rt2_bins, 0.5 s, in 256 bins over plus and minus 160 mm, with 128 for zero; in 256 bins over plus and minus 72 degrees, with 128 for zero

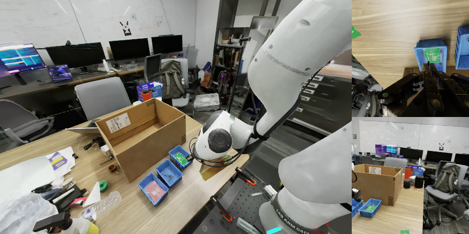R 394 72 167, 45 -22 -86, 20 97 -14, 3. Camera 99 395 738, 65 -47 -59, -62 -79 -5

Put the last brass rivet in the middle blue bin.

0 156 173 122 113 156 174 255
